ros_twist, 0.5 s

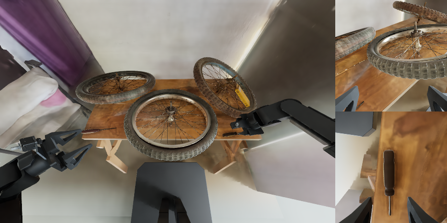R 414 -345 87, 2 12 -99, 99 15 4, 40. L 324 333 238, 71 -64 -29, -67 -74 1, 79. Base. Camera 218 24 619, 50 0 -87, 0 -100 0

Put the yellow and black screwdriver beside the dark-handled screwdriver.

right_twist: {linear: {x: 0.019, y: 0.001, z: -0.053}, angular: {x: 0.00, y: -0.08, z: 0.03}}
right_gripper: {position: 0.042}
left_twist: {linear: {x: 0.000, y: 0.000, z: -0.001}, angular: {x: 0.00, y: 0.00, z: 0.00}}
left_gripper: {position: 0.080}
cmd_vel: {linear: {x: 0.000, y: 0.000}, angular: {z: 0.000}}
